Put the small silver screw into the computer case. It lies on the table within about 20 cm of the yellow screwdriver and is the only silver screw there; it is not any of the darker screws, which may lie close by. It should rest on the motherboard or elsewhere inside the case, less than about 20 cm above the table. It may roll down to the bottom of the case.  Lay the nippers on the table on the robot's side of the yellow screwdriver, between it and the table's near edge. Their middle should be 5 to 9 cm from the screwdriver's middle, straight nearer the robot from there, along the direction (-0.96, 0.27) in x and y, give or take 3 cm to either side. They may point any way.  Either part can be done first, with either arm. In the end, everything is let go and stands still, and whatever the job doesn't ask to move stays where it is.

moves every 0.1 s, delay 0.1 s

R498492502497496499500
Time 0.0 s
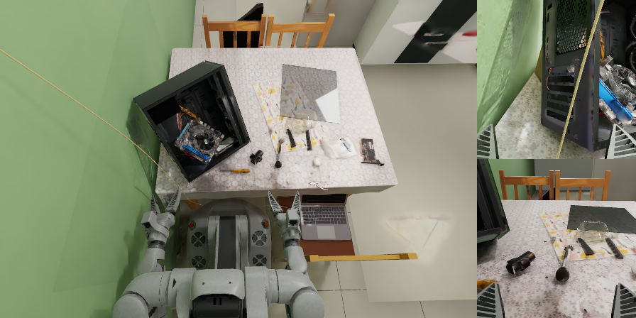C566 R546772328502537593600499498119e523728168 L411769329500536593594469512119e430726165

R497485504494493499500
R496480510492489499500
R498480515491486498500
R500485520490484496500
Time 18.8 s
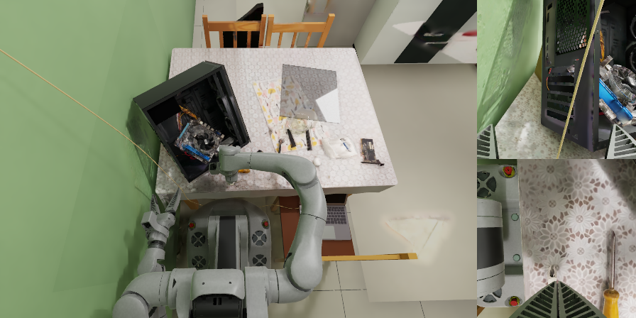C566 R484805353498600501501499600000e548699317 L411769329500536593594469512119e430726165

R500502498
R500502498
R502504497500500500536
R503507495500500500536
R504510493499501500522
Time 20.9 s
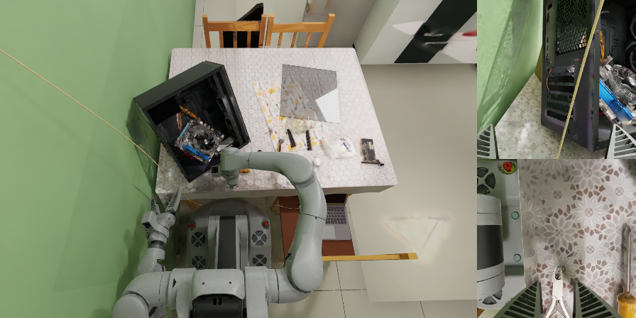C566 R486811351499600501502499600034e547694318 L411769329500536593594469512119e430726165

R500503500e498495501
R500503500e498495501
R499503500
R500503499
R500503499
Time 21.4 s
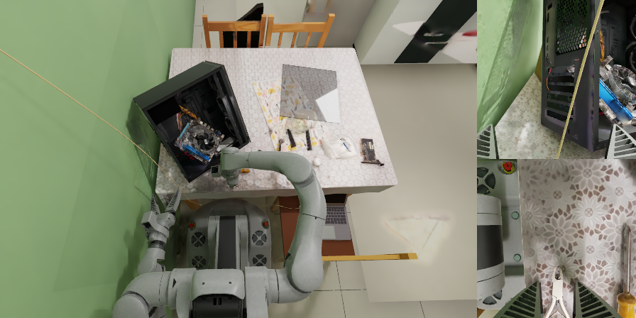C566 R486811351499600501502499600034e547692318 L411769329500536593594469512119e430726165

R500503500
R500503500
R500503499
R500503499
R500503500
R500503500
R500503499
R500503499
R500504500
R500504500
R500504499
R500504499
R500504500e498496500
R500504500e498496500
R499504500
R500504499
R500504499
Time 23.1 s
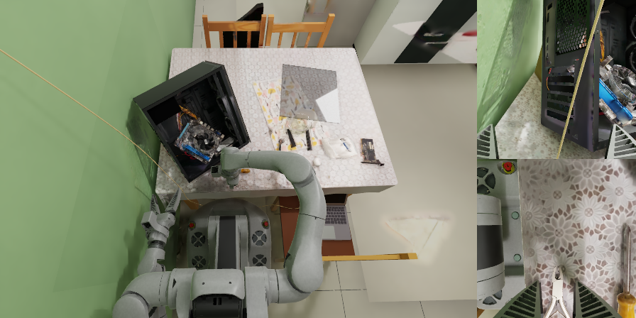C566 R486811351499600501502499600034e547691318 L411769329500536593594469512119e430726165

R500504500
R500504500
R500504499
R500504499
R500504500
R500504500
R500504499
R500503499
R500502500
R500502500500499500495
R500503499500499500495
R499503499500500500490
R500502499500500500490
R500502498500500500490
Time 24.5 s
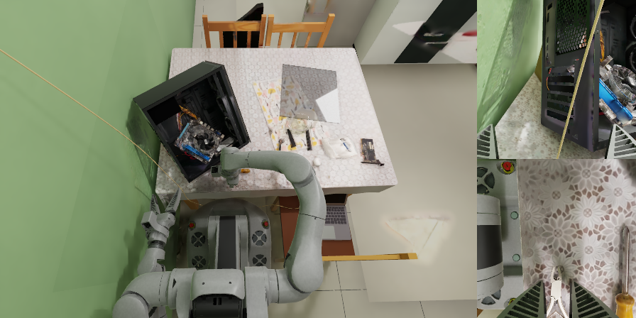C566 R486811351499600501501499600024e547691318 L411769329500536593594469512119e430726165

R500502498500500500490
R500502498500500500491
R500502499500500500494
R500502500500500500495
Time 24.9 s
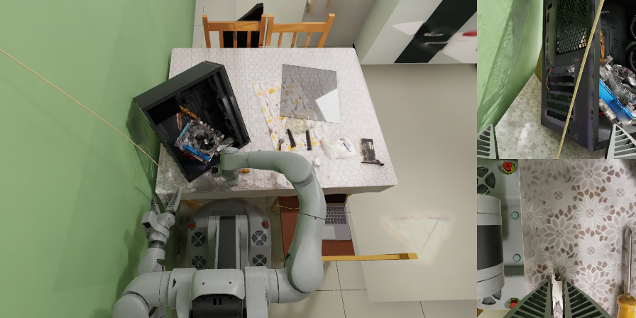C566 R485812351499600501501499600011e547691318 L411769329500536593594469512119e430726165

R500500501500500500495
R500499500500500500495
R501500500500500500495
R501496501500500500505
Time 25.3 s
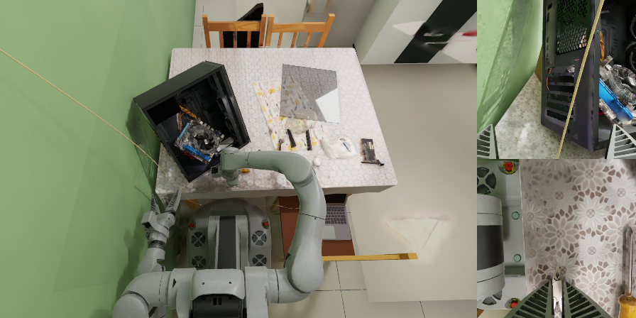C566 R485812351498600501501499600010e547691318 L411769329500536593594469512119e430726165

R500492501
R497489503
R494487504
R495491504e494489501
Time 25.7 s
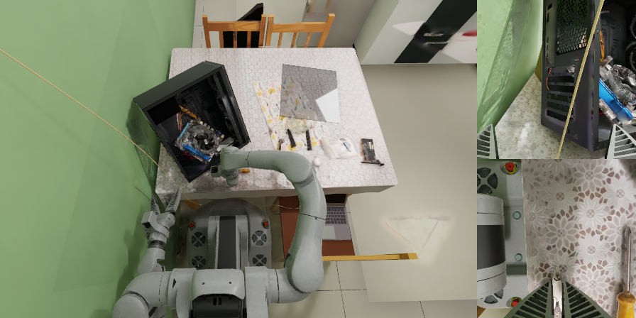C566 R485810351499600500501500600010e546689318 L411769329500536593594469512119e430726165

R497495502e496491500
R499497503
R499497503
R499498502
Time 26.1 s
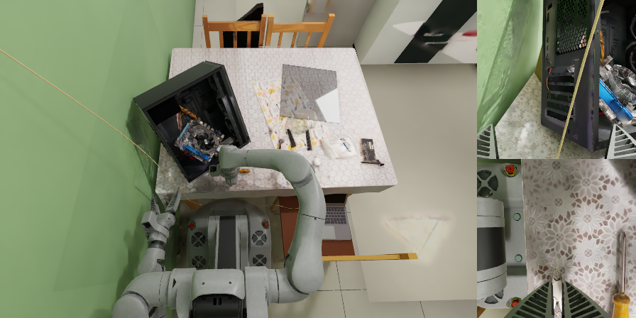C566 R484808351498600500501500600010e545687318 L411769329500536593594469512119e430726165

R500498501
hold
hold
hold
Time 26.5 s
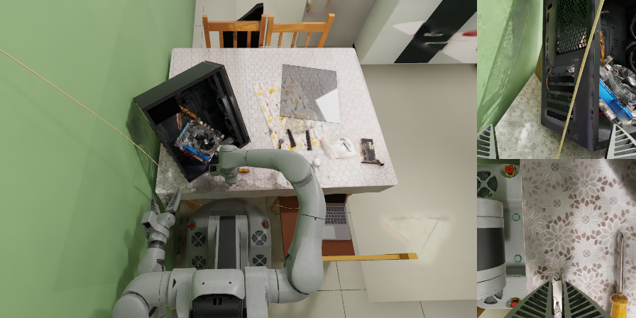C566 R484808351498600501501499600010e545687318 L411769329500536593594469512119e430726165

hold
R498503501
R497505501
R497506500
R498507499
R499507499
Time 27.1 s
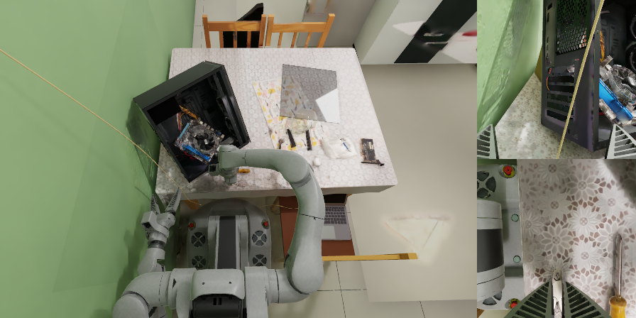C566 R483808352498600501501499600010e544688318 L411769329500536593594469512119e430726165

R500507499
R500507499
R500506500
R500505500e497497500
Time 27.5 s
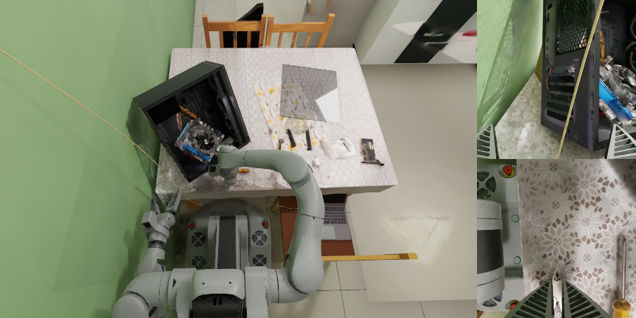C566 R483810352498600501501499600010e544688319 L411769329500536593594469512119e430726165

R500503500500500500518e497496500
R498499502501500500518
R499500502501500500512
R499500500
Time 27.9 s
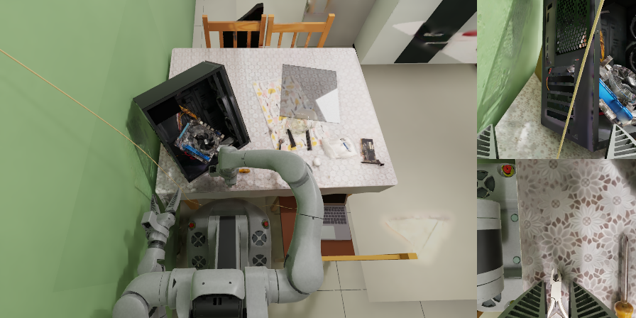C566 R483811352499600501502499600025e543688319 L411769329500536593594469512119e430726165

hold
hold
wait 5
R501488500
R502476500500501500500
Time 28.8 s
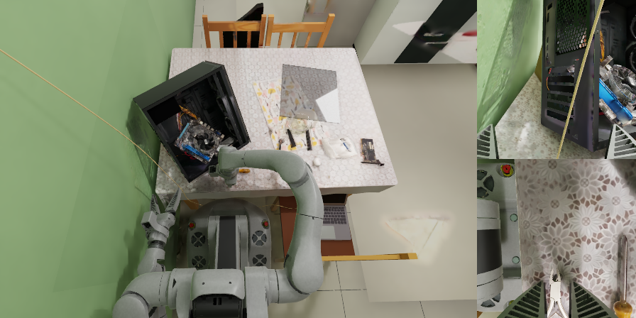C566 R483811351499600501501499600025e544687318 L411769329500536593594469512119e430726165

R515468504500509500500
R529466506500516500500
R538475509501520500495
R538483509501520500495
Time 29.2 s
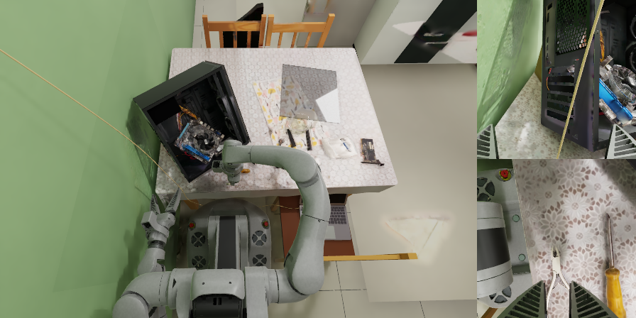C566 R490800351498600501516500599025e549682317 L411769329500536593594469512119e430726165

R539491507500520499490e525490492
R538494507500521500493e523487491
R537494512502521500500
R537496512502521500500
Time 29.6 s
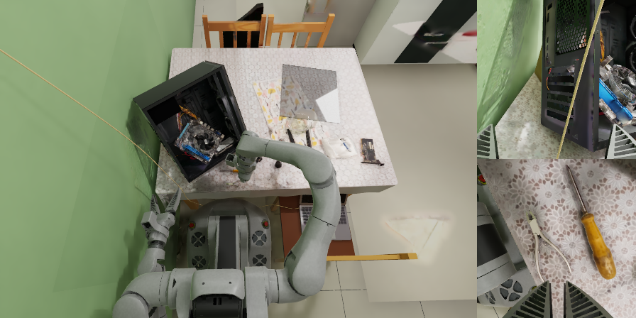C566 R504797352499600500543500590013e559679314 L411769329500536593594469512119e430726165

R540500509501521500500
R540501508500521499500e522492488
R539503508501521500500e519491488
R536502512502520500500
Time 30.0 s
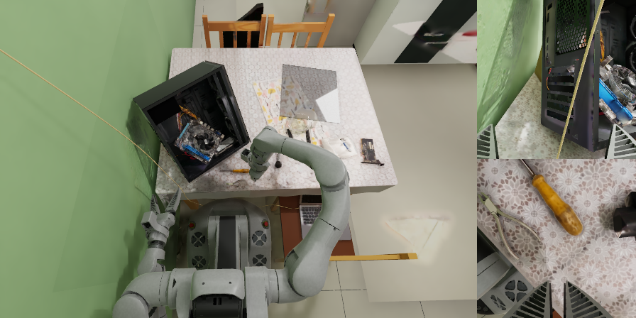C566 R519797353500600500567500574013e568678310 L411769329500536593594469512119e430726165

R533505510501519500500
R529507508501516500500
R524508506501513500500
R515505505501508500500
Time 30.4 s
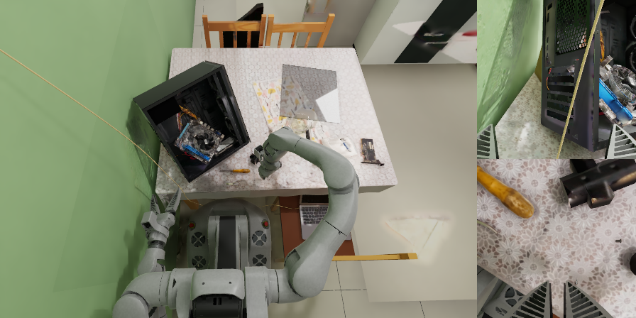C566 R531800356500600501583499556013e574678307 L411769329500536593594469512119e430726165

R510507504501505500500
R508510502500504500500
R508512501500504500500
R507511500500503500500
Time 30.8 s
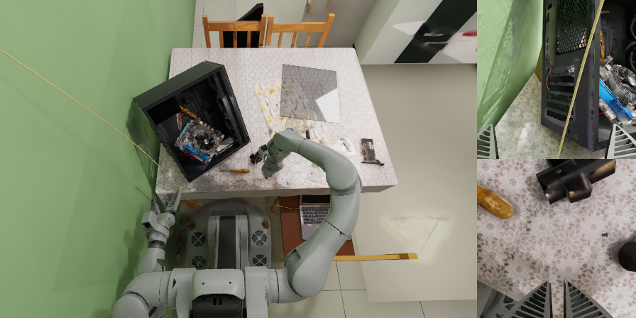C566 R534802357500600502586499551013e576679306 L411769329500536593594469512119e430726165

R506509499
R505508499500502500500
R506508500e499499500
R506508500500502499500e499500501
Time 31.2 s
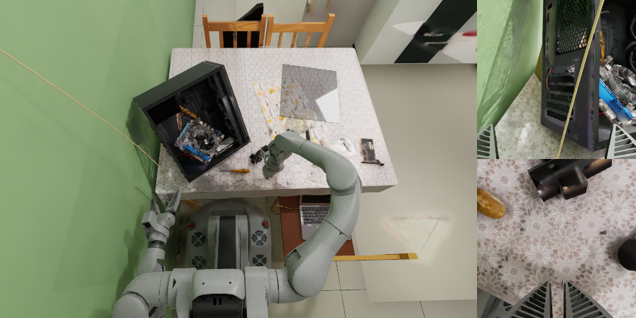C566 R536805357500600502587499549013e577680305 L411769329500536593594469512119e430726165

R503505503500502500500
R503503503
R501503501
hold
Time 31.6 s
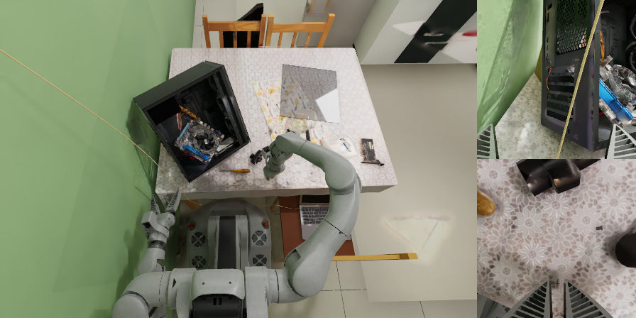C566 R537807357500600502588499547013e577681306 L411769329500536593594469512119e430726165

hold
hold
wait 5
R500504500500502500500
R500507500500503500500
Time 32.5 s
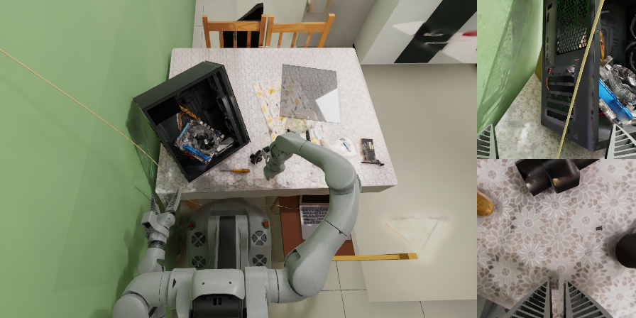C566 R537807357500600502589499546013e577681306 L411769329500536593594469512119e430726165

R500508499500504500500
R501507498
R502507497
R502506497
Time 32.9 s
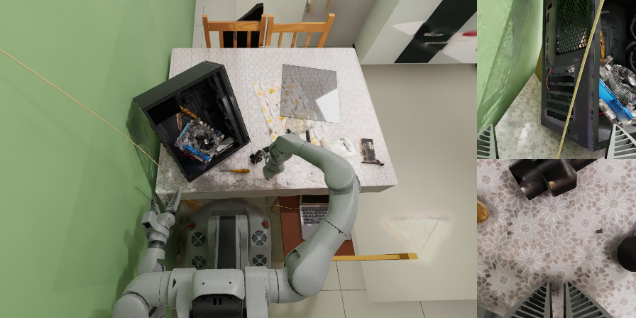C566 R536809358499600503590499543013e577682306 L411769329500536593594469512119e430726165

R502505498
R502505498
R502504498
R503504498
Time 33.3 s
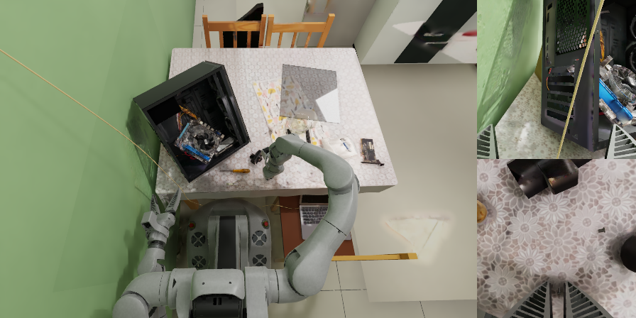C566 R536811357499600502590500543013e577683306 L411769329500536593594469512119e430726165

R503503498
R502503498
R502503498
R502503498
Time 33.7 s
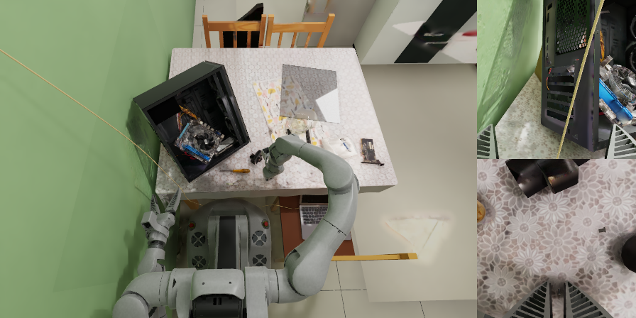C566 R536811357499600502590500543013e577684306 L411769329500536593594469512119e430726165

R503502498
R503502498
R502502498
R502502498
R503502499
R503502499
R503502498
R502502498
R503502499
R503502499
R502502498
R502502498
R503502499
R503502499
R502502498
R502502498
R503501499
R503501499500499499495
R503502498500499499495
R501502498499500499495
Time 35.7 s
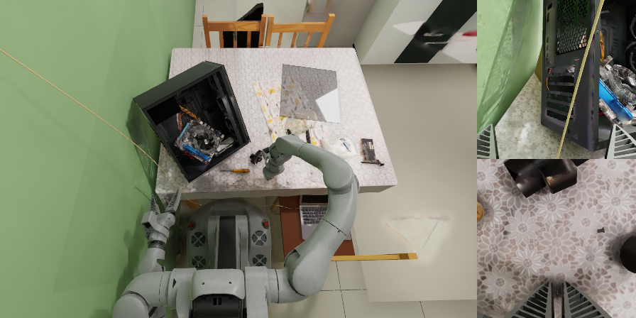C566 R537812358500600502590499543008e577684306 L411769329500536593594469512119e430726165

R501501498499500500495
R502501498
R502501498
R502501498
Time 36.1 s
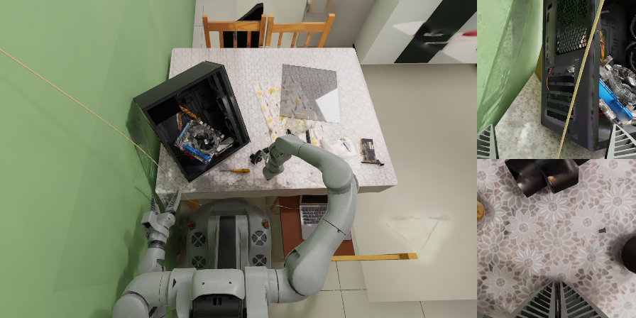C566 R536812358500600502590499543002e576684306 L411769329500536593594469512119e430726165

R502501498500500499508
R502496498
R502492498
R502484499
R502478500
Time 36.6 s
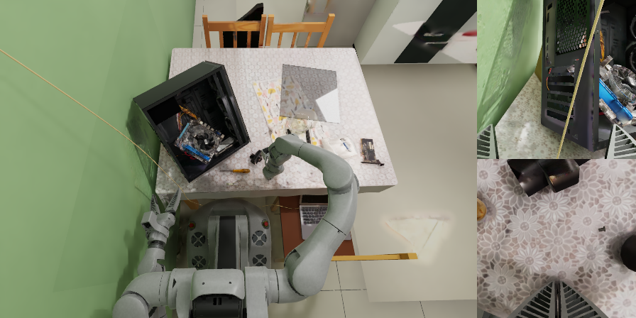C566 R536810357500600502590499544002e577683306 L411769329500536593594469512119e430726165

R502484500
R501492500
R501497499
R501498498
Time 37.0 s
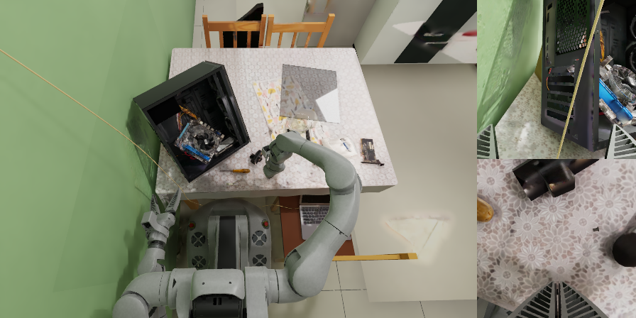C566 R537806357500600502590499544002e577680305 L411769329500536593594469512119e430726165

R501498498
R501498499
hold
hold
hold
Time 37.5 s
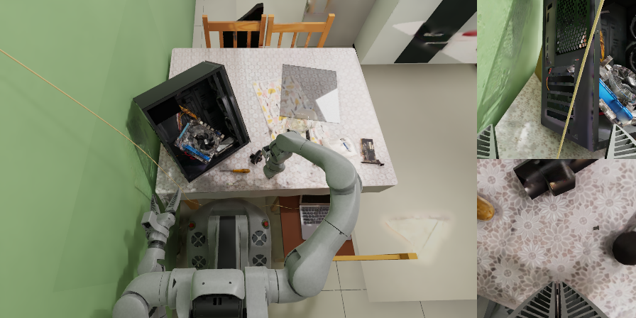C566 R537805357500600502590499544002e578679305 L411769329500536593594469512119e430726165

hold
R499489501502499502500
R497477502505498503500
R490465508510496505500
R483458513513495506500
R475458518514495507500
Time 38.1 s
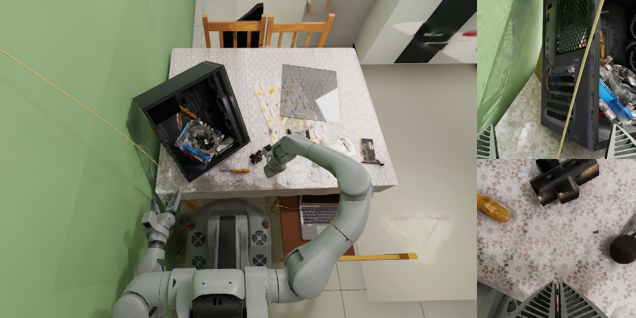C566 R534796357495599509588500547001e583676300 L411769329500536593594469512119e430726165

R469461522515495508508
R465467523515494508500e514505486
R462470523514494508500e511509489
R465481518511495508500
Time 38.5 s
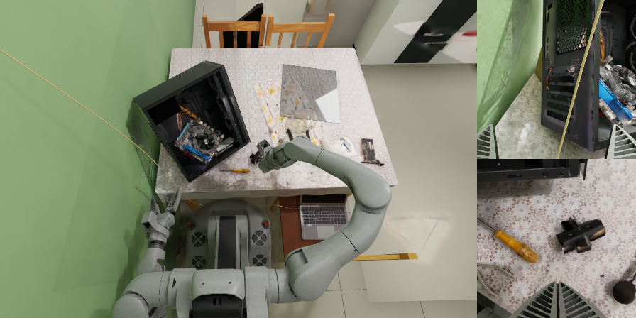C566 R521781366484595528584499554000e589674293 L411769329500536593594469512119e430726165

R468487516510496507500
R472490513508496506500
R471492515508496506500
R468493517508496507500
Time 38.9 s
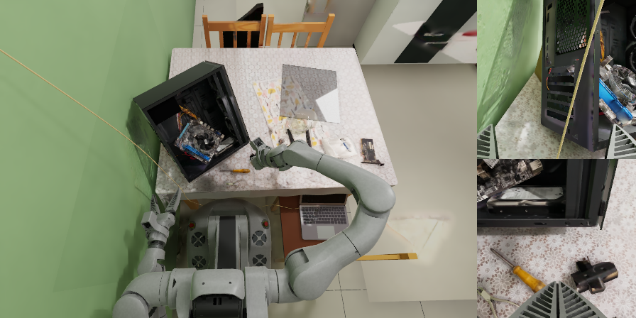C566 R510776372474588539581498558000e591676291 L411769329500536593594469512119e430726165

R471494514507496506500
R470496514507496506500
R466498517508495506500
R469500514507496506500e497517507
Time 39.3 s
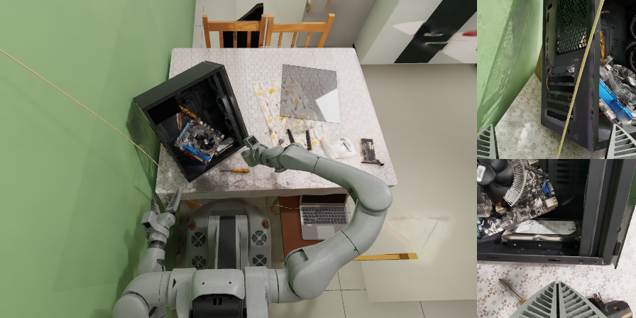C566 R499773379465581547579498562000e591679292 L411769329500536593594469512119e430726165

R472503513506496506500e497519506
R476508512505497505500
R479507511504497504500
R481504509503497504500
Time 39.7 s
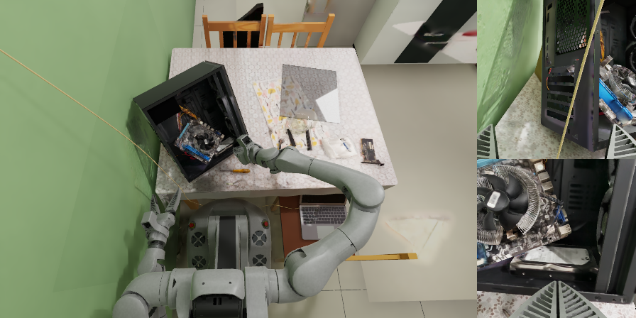C566 R489774385457574551576498565000e589685295 L411769329500536593594469512119e430726165

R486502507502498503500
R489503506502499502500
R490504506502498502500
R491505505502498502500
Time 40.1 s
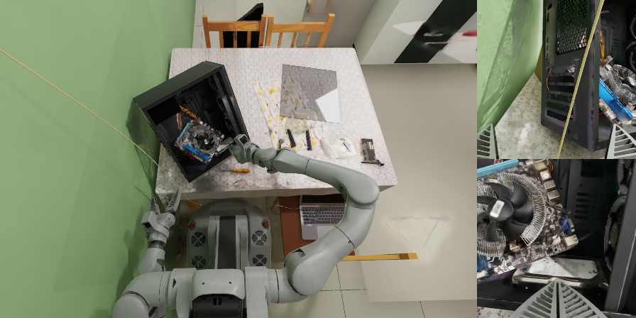C566 R484775388454571553575499567000e588687296 L411769329500536593594469512119e430726165

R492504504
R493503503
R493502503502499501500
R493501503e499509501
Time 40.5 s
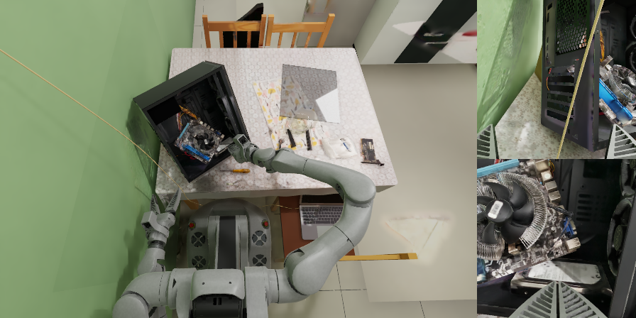C566 R483777389453570553574499567000e587689297 L411769329500536593594469512119e430726165

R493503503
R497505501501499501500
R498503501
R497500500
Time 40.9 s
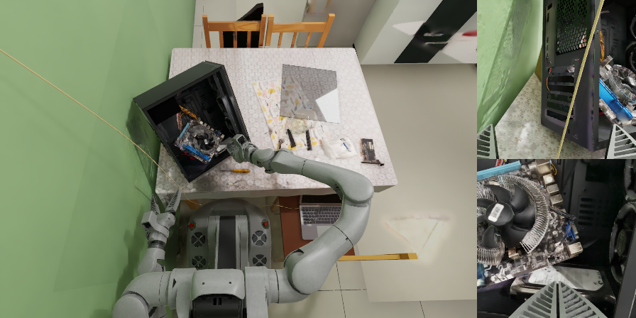C566 R481778391451569554573499568000e587691298 L411769329500536593594469512119e430726165

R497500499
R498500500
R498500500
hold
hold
